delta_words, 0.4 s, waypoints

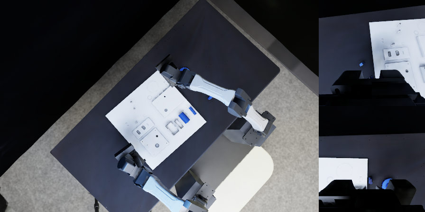R 75 1378 257, -27 90 33, 74 -3 67, 31. L -121 1365 -145, -30 85 43, 80 -2 59, 10. Camera 1428, 0 100 8, 100 0 0

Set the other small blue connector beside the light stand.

R left 4 up 6 away 3 tipleft 1 L left 10 down 35 near 31 tipaway 2 cw 3 tipleft 2 close 10
